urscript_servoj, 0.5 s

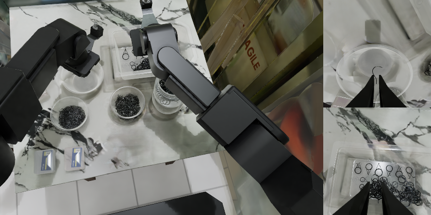R joints -48 -2 42 -59 -23 -34 68, 627 -32 113, 55 1 -84, 4 -100 1, 19. L joints 70 -16 -92 40 78 -16 -70, 589 157 55, -1 -1 -100, -67 -74 1, 8. Camera 215 79 718, 32 -17 -93, -21 -97 10
servoj([-0.8461, -0.0325, 0.7259, -1.0312, -0.3984, -0.5856, 1.1803]) # right
rq_move(207) # right
servoj([1.2302, -0.2854, -1.6036, 0.6999, 1.3697, -0.2819, -1.2286]) # left
rq_move(236) # left

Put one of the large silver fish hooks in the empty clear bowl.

rq_move(210) # right
servoj([1.2086, -0.2565, -1.6141, 0.6212, 1.3543, -0.3118, -1.1942]) # left
rq_move(247) # left
